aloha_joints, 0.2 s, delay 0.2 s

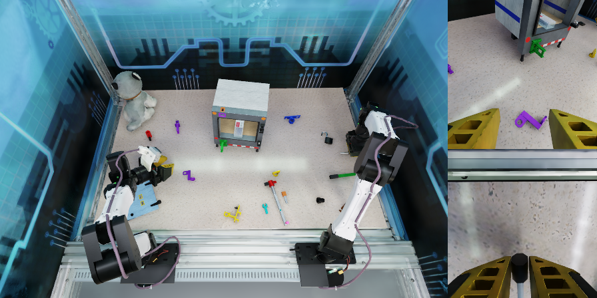R joints -23 131 105 -64 6 67, 399 -490 28, -3 -9 -100, -100 0 4, 12. L joints 18 68 28 -4 59 30, 294 250 139, 61 -69 -38, -70 -70 15, 41. Camera -151 34 984, 51 1 -86, 0 -100 -1
[0.319, 1.192, 0.491, -0.072, 1.026, 0.524, 0.44, -0.405, 2.281, 1.832, -1.113, 0.106, 1.167, 0.13]

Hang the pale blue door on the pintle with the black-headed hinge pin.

[0.391, 1.140, 0.644, -0.571, 0.780, 0.519, 0.44, -0.400, 2.259, 1.853, -1.127, 0.114, 1.171, 0.00]
